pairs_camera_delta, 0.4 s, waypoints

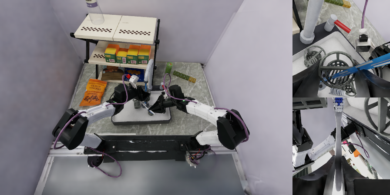R 28 74 772, -90 19 38, 38 77 51, 13. L -6 -36 816, 75 -43 50, 64 30 -71, 56. Camera 864, 2 -51 -86

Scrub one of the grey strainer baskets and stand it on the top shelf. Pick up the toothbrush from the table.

R: position x=-10 y=-21 z=-18 rotation rx=+4.3 ry=-4.3 rz=+0.6 grip=-13 | L: position x=+0 y=-1 z=-1 rotation rx=-0.3 ry=+0.4 rz=+0.1 grip=-11
